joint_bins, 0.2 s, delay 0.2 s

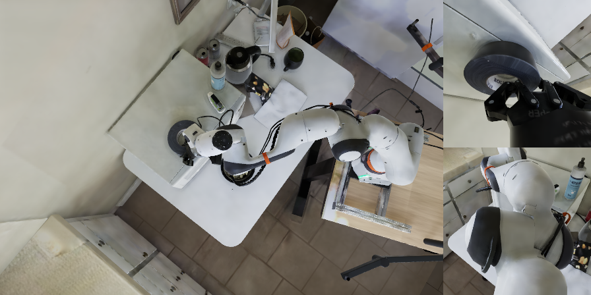R joints 0 53 29 -59 -33 136 16, 853 258 339, 47 12 -87, -24 97 0, 44. Camera 644 405 1620, 5 -17 -99, -95 -32 1

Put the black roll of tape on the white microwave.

128 128 127 128 129 128 128 243
